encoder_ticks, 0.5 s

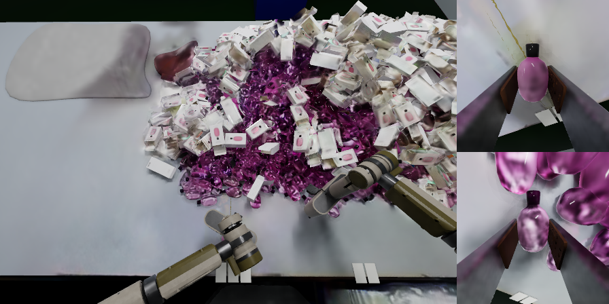R joints -16 90 -30 82 76 -10, 618 -158 29, 0 0 -100, 65 -76 0, 35. L joints 21 79 -71 -72 80 -33, 520 139 26, 0 0 -100, -49 -87 0, 35. Camera 471 139 773, 43 1 -90, 0 -100 -1
1865,3070,1704,2977,2914,1936,35,2285,2944,1236,1228,2958,1678,35

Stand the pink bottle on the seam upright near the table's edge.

1900,3048,1659,2990,2946,1959,24,2241,2931,1203,1194,2985,1656,27
